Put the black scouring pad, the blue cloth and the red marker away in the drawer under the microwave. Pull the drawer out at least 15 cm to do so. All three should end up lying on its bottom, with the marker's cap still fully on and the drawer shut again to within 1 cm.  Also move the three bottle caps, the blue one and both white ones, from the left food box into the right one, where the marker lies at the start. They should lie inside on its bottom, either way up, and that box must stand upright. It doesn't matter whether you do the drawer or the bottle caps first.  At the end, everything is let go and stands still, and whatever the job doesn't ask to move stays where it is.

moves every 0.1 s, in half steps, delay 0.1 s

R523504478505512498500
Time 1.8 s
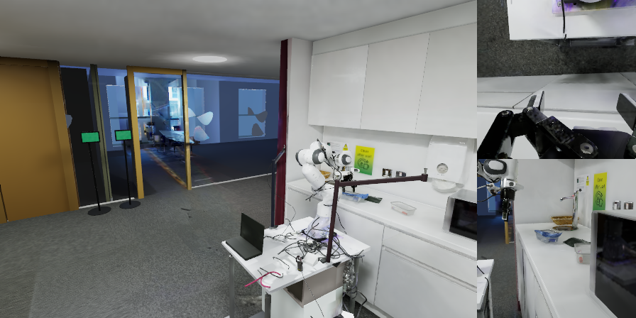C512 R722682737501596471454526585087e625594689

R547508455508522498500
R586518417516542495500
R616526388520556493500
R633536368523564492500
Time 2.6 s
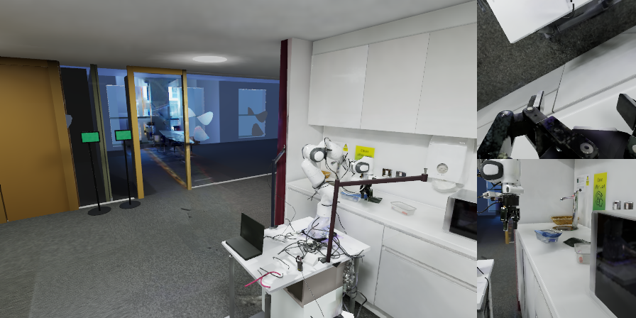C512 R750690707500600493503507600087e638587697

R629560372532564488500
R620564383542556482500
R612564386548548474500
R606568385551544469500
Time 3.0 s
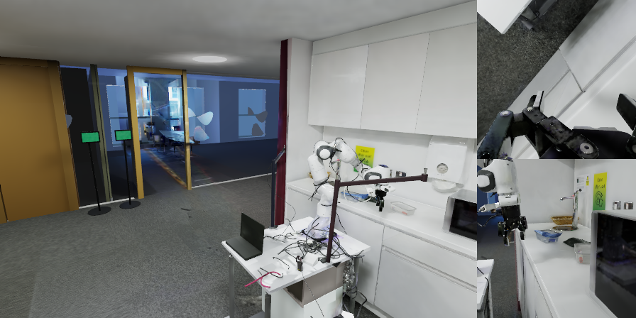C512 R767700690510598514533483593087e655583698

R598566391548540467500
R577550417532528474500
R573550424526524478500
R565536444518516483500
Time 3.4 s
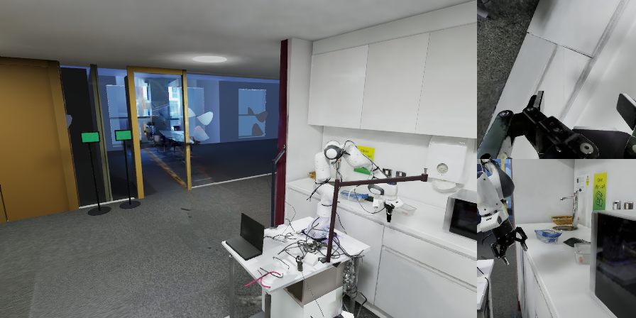C512 R776709677529590533546456577087e671583696

R570546433526520478500
R560536444521514482500
R570552422529522475500
R579568404537528470500
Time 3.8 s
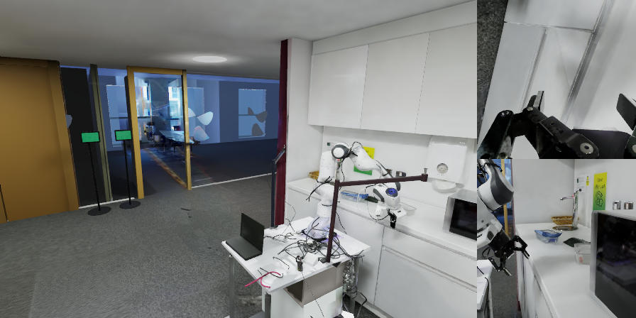C512 R785715669546578543548437561087e691588698

R585586385544534465500
R587602370544536465500
R577598387537528470500
R569588410531522476500
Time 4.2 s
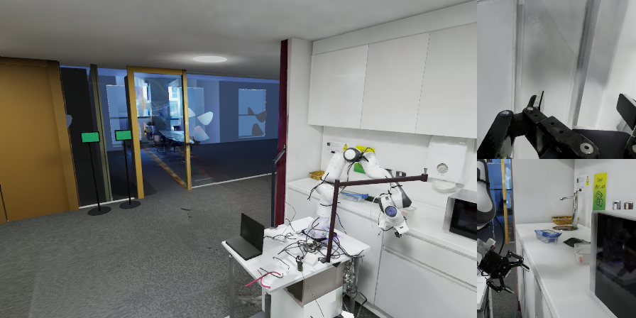C512 R793725655565559548545419537087e710597695

R552558446519512485500
R541528470510504490500
R533504486504500493500
R527490492501500494500
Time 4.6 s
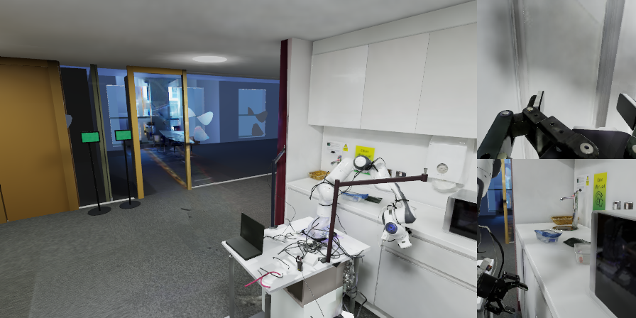C512 R797734649570552549544415528087e722608689

R520486493501500494500
R515488492
R510492494
R506496494
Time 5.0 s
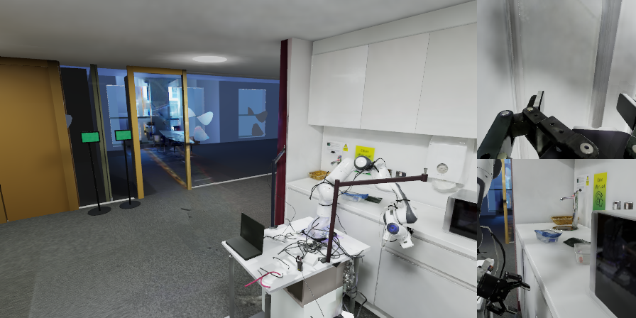C512 R799732648571551549542414529087e723609689

hold
hold
hold
hold
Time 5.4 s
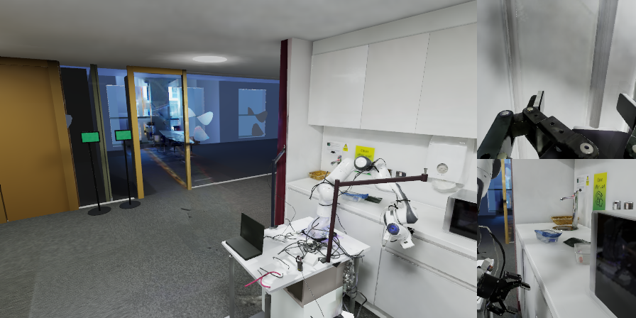C512 R799732648571550549541413528087e723609688

hold
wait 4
R515512506
R530526512
R543538517
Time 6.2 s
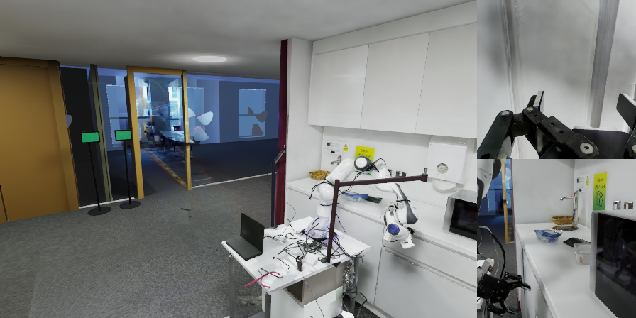C512 R801733648572549549541413527087e724610688

R549550515
R548550512
R544548508
R537540507495500504500
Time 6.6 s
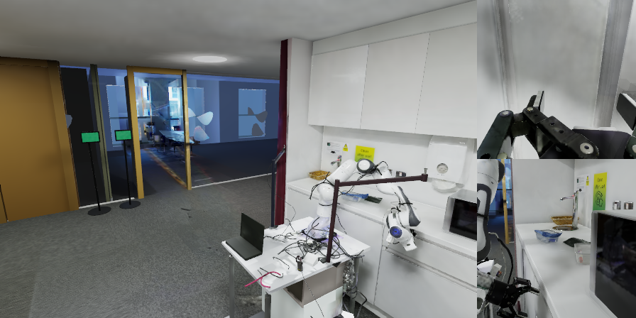C512 R808738652572548551540412527087e728615688

R531532506495500504500
R528526506495502504500
R530522512
R533520515
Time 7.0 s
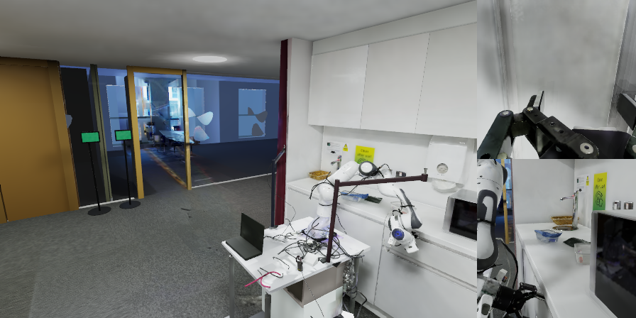C512 R811743654571549550540413527087e730618688

R531520514
R524516511
R516510504
R512506502
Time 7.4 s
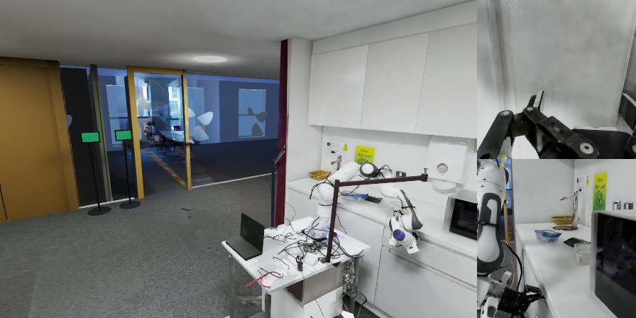C512 R814745655572549550540413527087e731620689

R511506504
R511506504
R511506504
R511504504
R511504506
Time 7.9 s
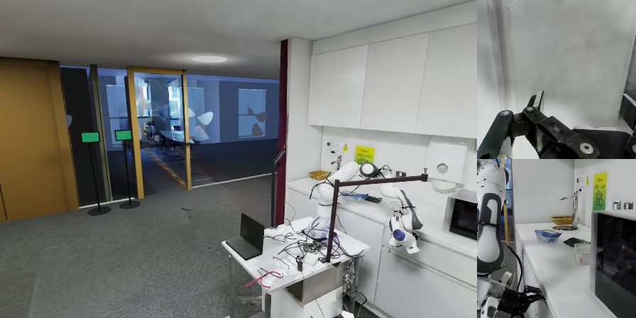C512 R814745654572549549541413528087e731620689

R511502508
R511502508
R510500510
R510500510
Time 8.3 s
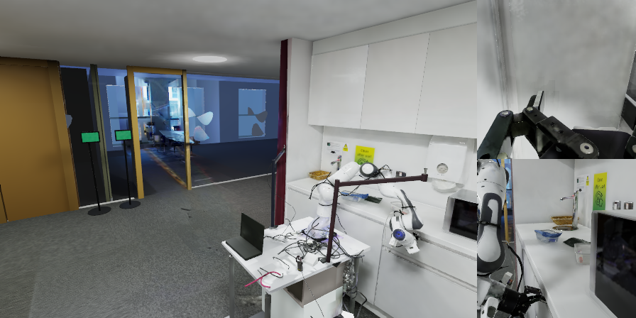C512 R814745654571550549541414529087e732620689

R510500510
R505504507
R498510504
R490512497
R480512491
R461512476497498505500
R440510463494498511500
R407508440486498522500
R376506419480500532500
R350504403474502540500
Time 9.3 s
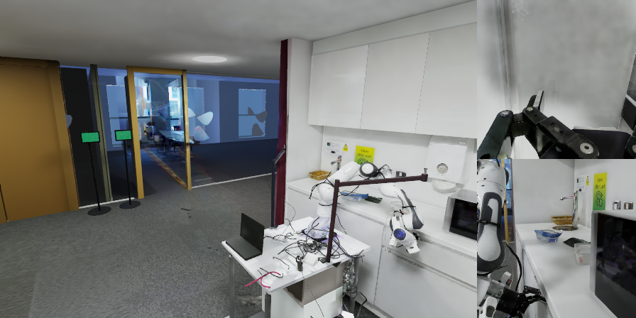C512 R811745652568555549544417533087e731619689

R335502392472506544500
R327502390478508536500
R327502390482508529500
R331504397489508519500
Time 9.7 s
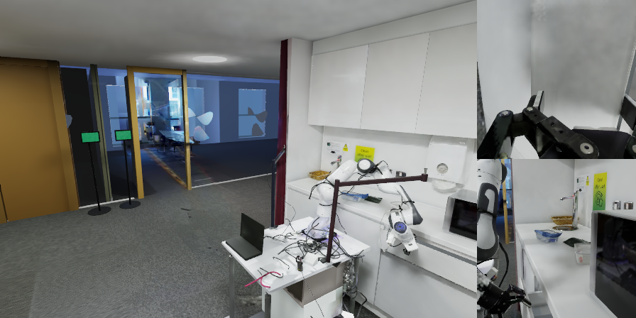C512 R795745640558570542556429542087e727614690

R337504402495508513500
R357504415497506510500
R376502430497504505500
R408502452
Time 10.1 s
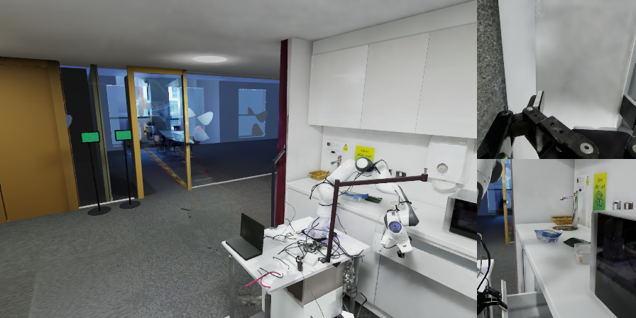C512 R779744628556573539560432542087e725612686

R432502474
R448502490
R456502501
R458502502
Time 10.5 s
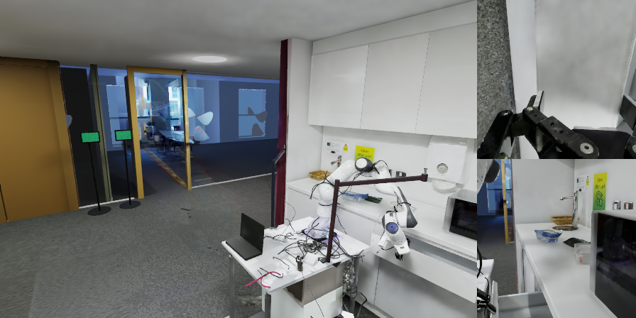C512 R776744624556574537561433542087e724612683

R458502502
R460502503
R460502506
R467502510
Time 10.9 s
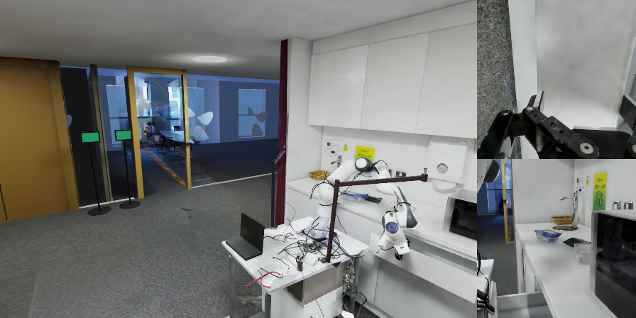C512 R774744623555575537561434543087e723612683

R474502513
R480502516
R481502519
R483502518
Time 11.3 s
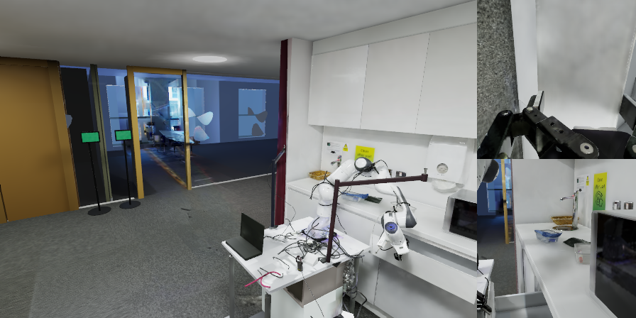C512 R772744623555575537562434543087e723611683

R488502514
R491502509
R496502503
hold
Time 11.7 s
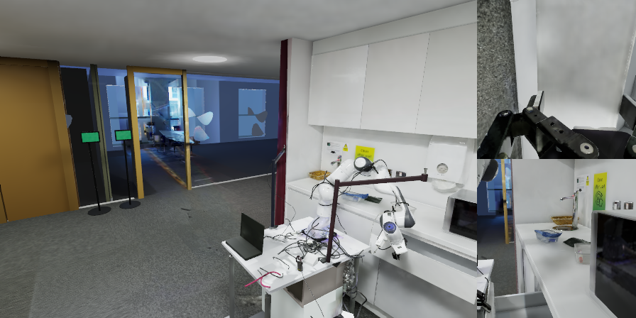C512 R771744625555575538561433543087e722610683

hold
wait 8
R499474497
R496444495
R496402500498502504500
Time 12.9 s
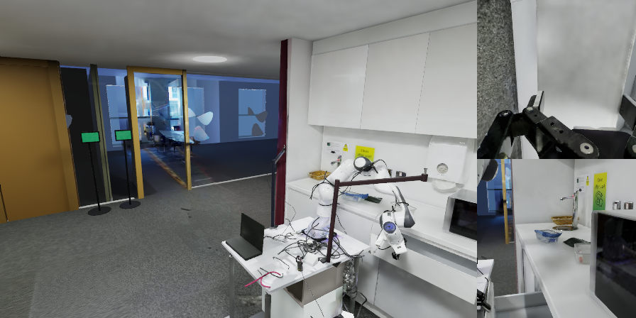C512 R769744626553575539561434544087e720608684

R503364504496508507500
R522324526491514516500
R539300553486520522500
R566308593483522527460
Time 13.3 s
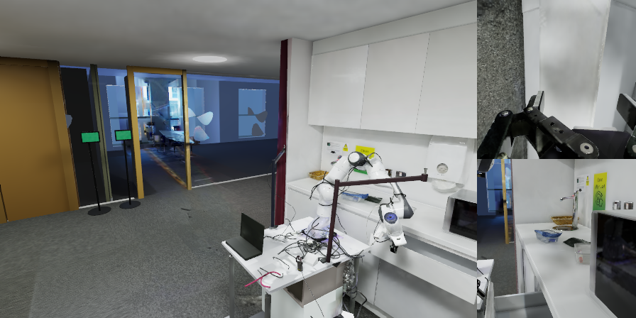C512 R764728626543583535568445548087e708598689

R569354590490522515460
R576380603494522511460
R556412576497522505460
R571422591492524514463
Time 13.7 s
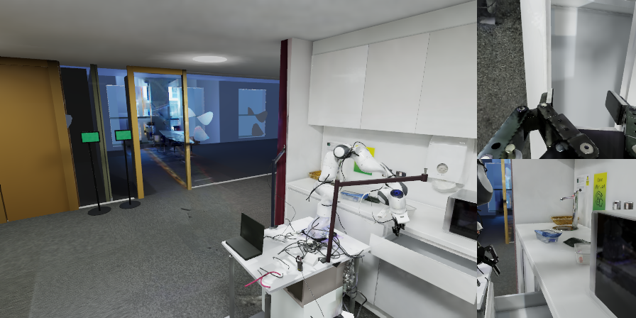C512 R772711641531592525578461549052e685585696

R567436570496522507472
R591434600492524514481
R609434623489526519490
R624432645485528528500
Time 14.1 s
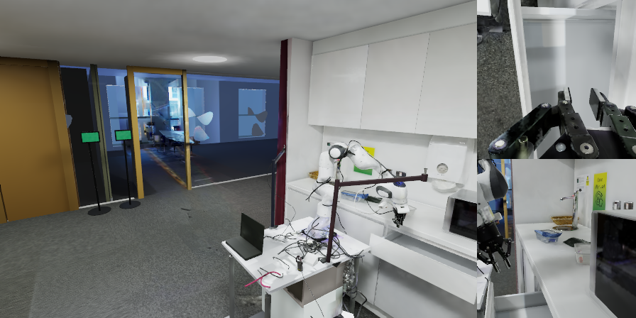C512 R779706655523595519583470548028e679584696

R639428660481528531500
R641430659482528533500
R640434653480530537500
R643440648478530540500
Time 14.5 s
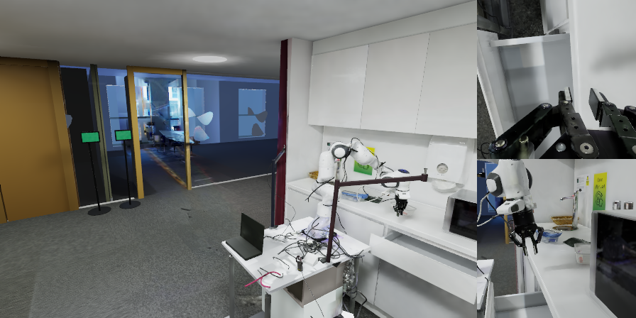C512 R794697682509599510589488544028e684585703

R647446648474528543500
R653448654474528543500
R650466659473526542500
R644480662474526540500
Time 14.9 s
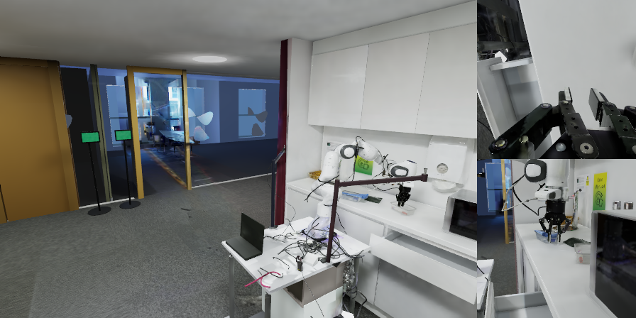C512 R809690703488599499593512536028e701592715

R615496631482520529500
R605520625489514517500
R591538625496512507500
R570548618501510503500
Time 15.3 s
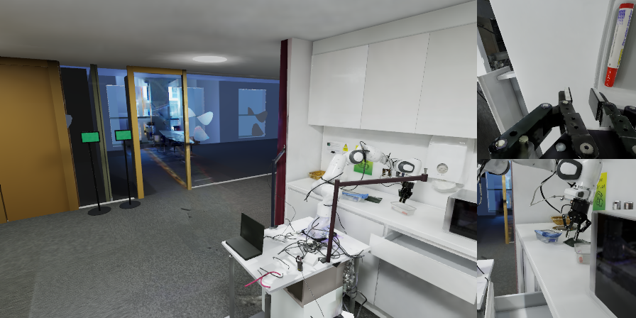C512 R820693719475596491592526529028e718606726

R555554612502510501500
R540534585504510500500
R531514565505510498500
R526496548505510498500
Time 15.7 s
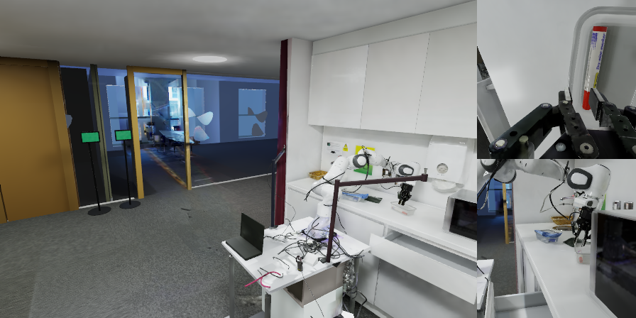C512 R824701727474596489591528529028e724613729

R524486545506510497500
R521486545508510498500
R517488544507510499500
R517490539505506498500
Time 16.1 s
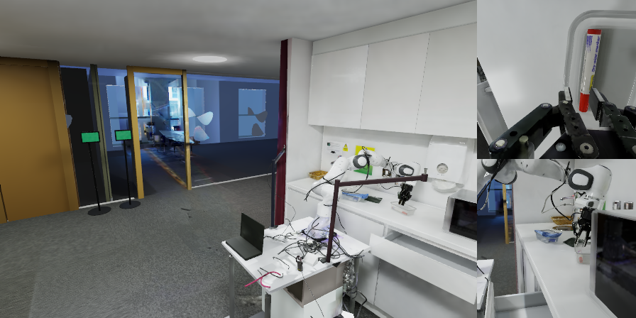C512 R825701729474596491592528527028e725615730

R519490528
R517490518
R510490510
R505490503
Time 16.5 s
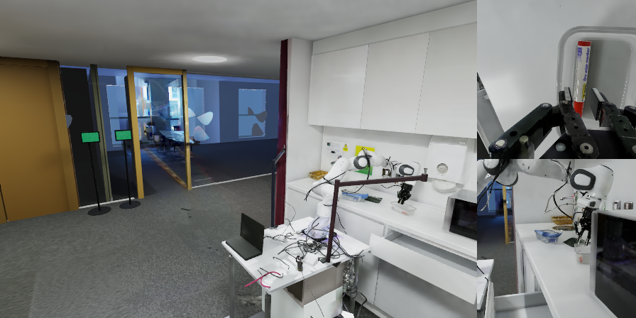C512 R827700733474596493593527526028e727616730

R503494499
hold
hold
hold
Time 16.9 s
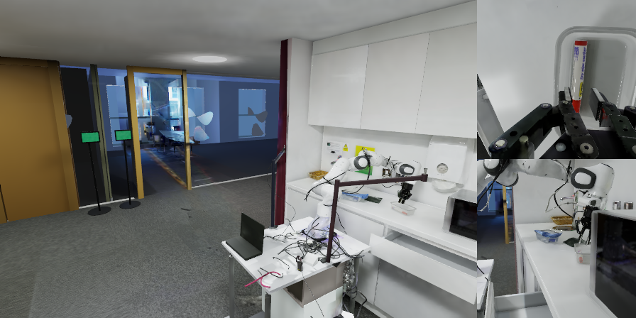C512 R828700733475597493593526526028e727617730

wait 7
R492518493
R488536489
R488554489
R490564493
R495560497
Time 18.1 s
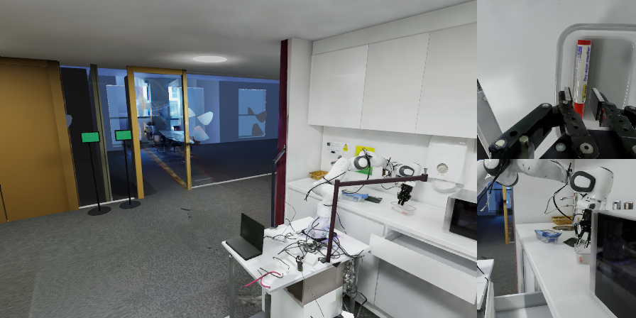C512 R826705732473596493593528525028e727617730

R498552499
R502542501
R504536502500496496500
R506530501501496494500
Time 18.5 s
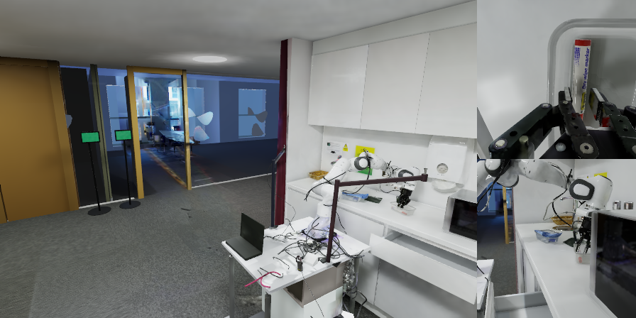C512 R825712731473596493593528525028e728618731

R506526501
R504518502
R504512502
R504506502
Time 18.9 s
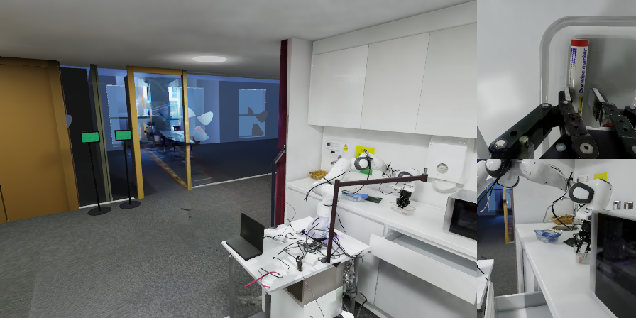C512 R826715731474596493593527525028e728619731

R504506502
R504506502502498496472
R504506502502498496472
R502504501501498498475
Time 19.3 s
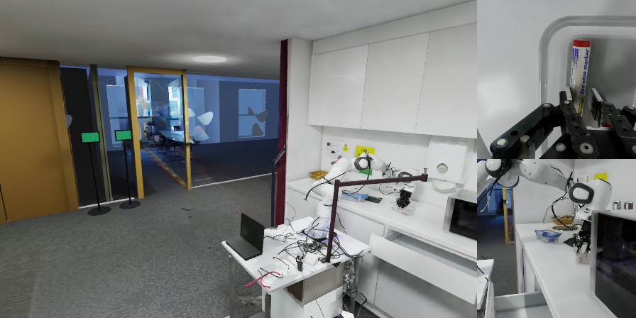C512 R826715732475597493593526526018e728619731

R498502499500498500483
R498502499500498500483
R498502499500500500483
hold
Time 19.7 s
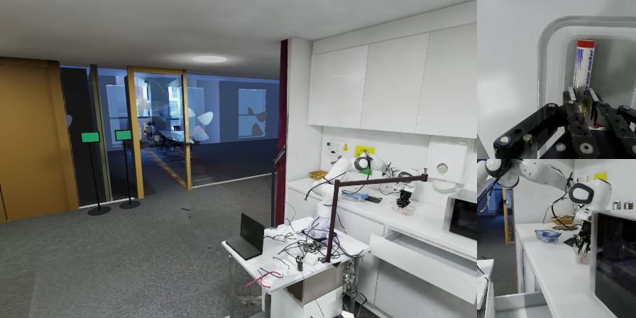C512 R826715732475597493593526526017e728619731

hold
hold
hold
hold
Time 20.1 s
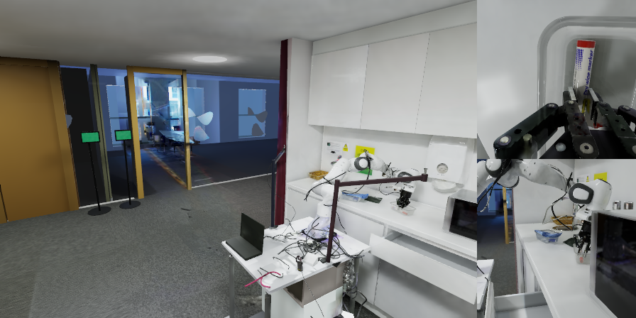C512 R826715732475597493593526526017e727618731

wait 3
R502478501
R506452501
R508422502
R511394504
R509364500
R506346497
R497364476498488499490
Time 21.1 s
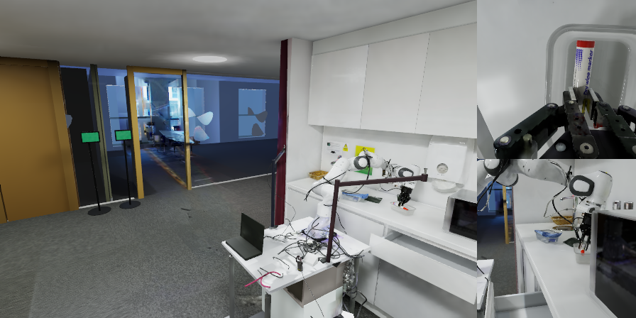C512 R827702733476597495593525527017e726615730

R487390457498476499490
R475426434500454500490
R462452423504438502490
R455470412506428501490
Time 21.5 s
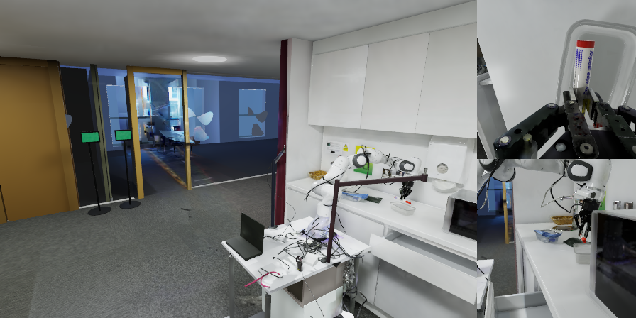C512 R826691727478597492587523545017e722610727

R449478409508424498490
R446478407509420496490
R440478410512420495490
R441476411512418495490
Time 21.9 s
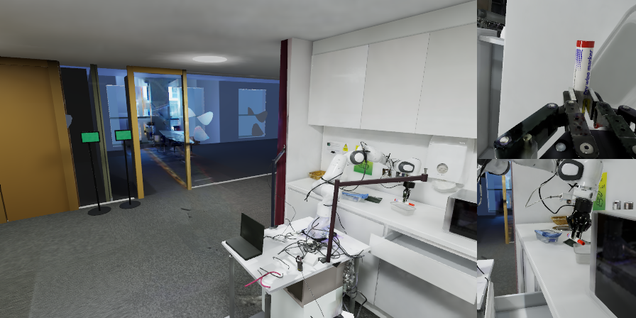C512 R821692713483598489563519576017e715602722

R441476411512418495490
R448478408512418495490
R454478404510418494490
R461480399510418494490
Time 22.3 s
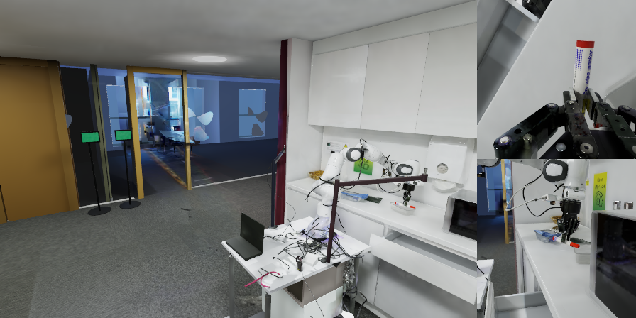C512 R813693698489599492522510597017e706594715

R465482397508416493490
R469486376507426492490
R474490356506436494490
R480494327504442493490
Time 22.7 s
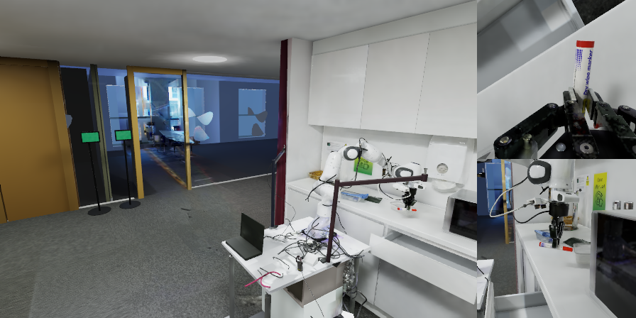C512 R809695683494600495489505599017e702591709

R488500309504444493490
R498506299506446494490
R508512297506448494490
R519524297505446496490
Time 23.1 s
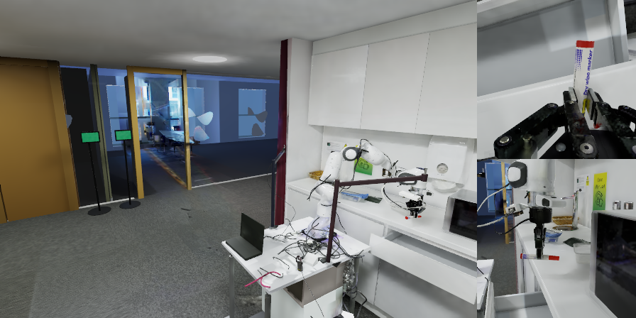C512 R804698654498600498462501592017e704592701

R531532296504446497490
R540560330501456498490
R547586364501466498490
R548614417500478500490
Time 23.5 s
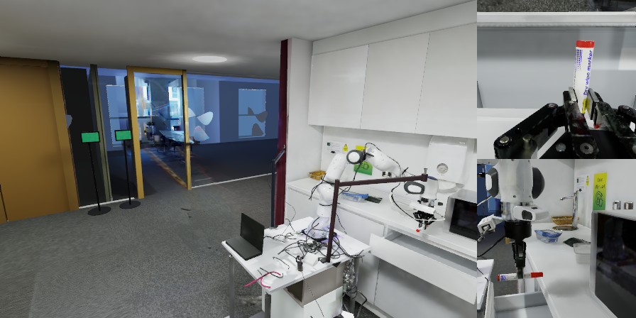C512 R802707628500600500442500582017e712598694

R548628453498486499490
R547634476498492499490
R544634485
R543634487
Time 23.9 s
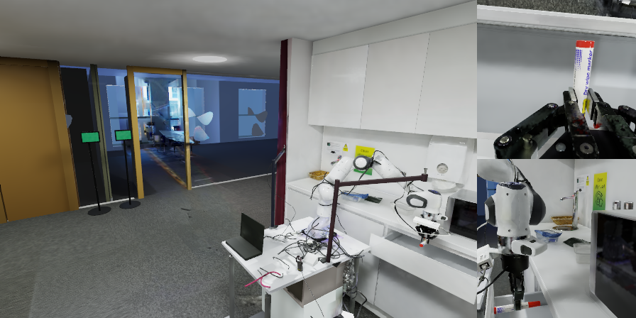C512 R804729625499600500438499579017e722608689

R544634485
R545626484
R545618484
R545594484
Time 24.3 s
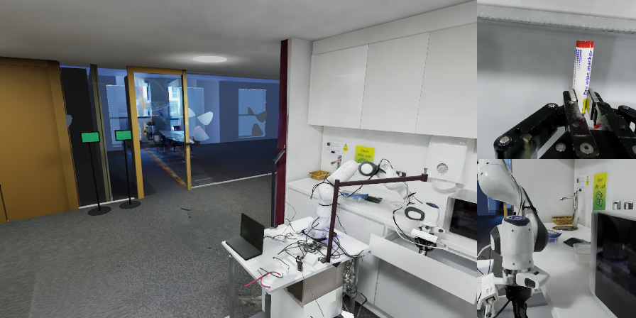C512 R804751625498600500438499578017e729618686

R544576483
R544550483
R544534483
R541516483
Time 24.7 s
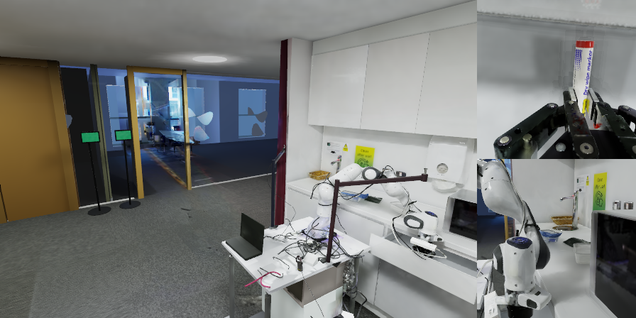C512 R805762625498600499438499578017e733625684

R540502485
R540496485
R539492487
R536494488503500495515
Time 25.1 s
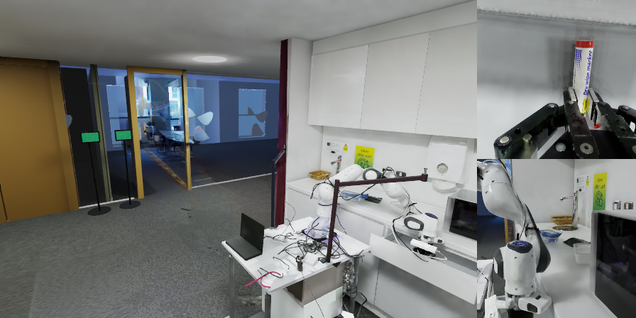C512 R805763625498600499438500578017e734627683

R535494490502500496515
R531494489502500496515
R525492491501500498507
R517494498
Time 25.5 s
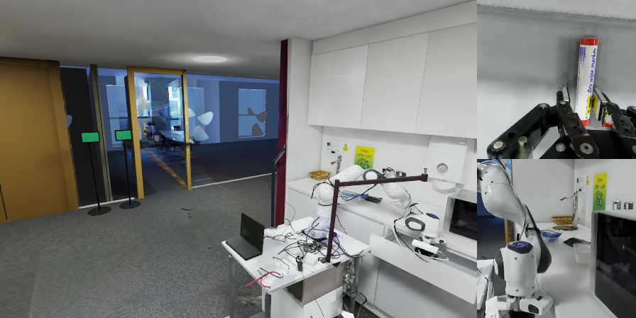C512 R808763623500600499438500578032e734628682

R509494500
R504498502
hold
hold
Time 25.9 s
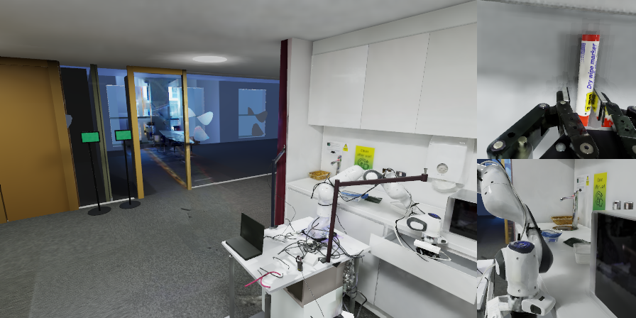C512 R810763623500600500438500578032e734629682

hold
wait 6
R496466503
R494432503
R493380505
